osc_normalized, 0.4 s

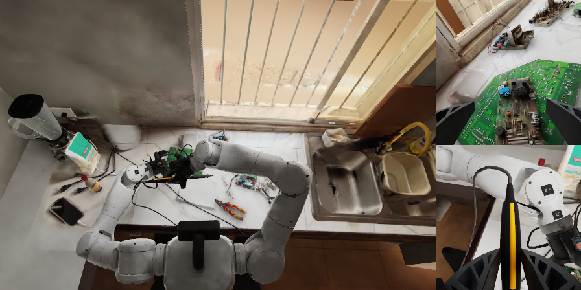R 323 141 279, -13 73 -68, 99 17 0, 21. L 507 155 76, 54 -68 -50, -84 -44 -32, 89. Camera -82 -39 1280, 50 -3 -87, -2 -100 2

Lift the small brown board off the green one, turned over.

[0.000, 0.000, 0.000, 0.000, 0.000, 0.000, 1.00, -0.002, 0.019, -0.030, -0.043, 0.152, -0.012, -1.00]
